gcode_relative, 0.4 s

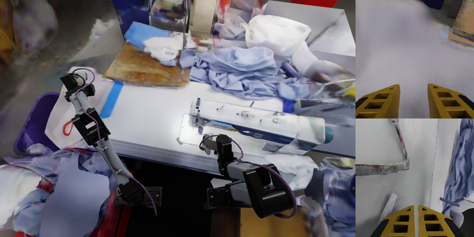R 286 -189 123, 81 -13 -57, 56 -9 82, 0. L 568 556 129, 70 12 -70, 19 -98 1, 28. Camera -84 41 1045, 46 0 -89, 2 -100 1

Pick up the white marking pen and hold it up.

T1 G91 G1 X4.7 Y-1.0 Z0.1 A0.1 B-0.8 C0.8 S0.0
T2 G91 G1 X1.0 Y-0.1 Z2.7 A-0.3 B-0.3 C0.0 S29.4
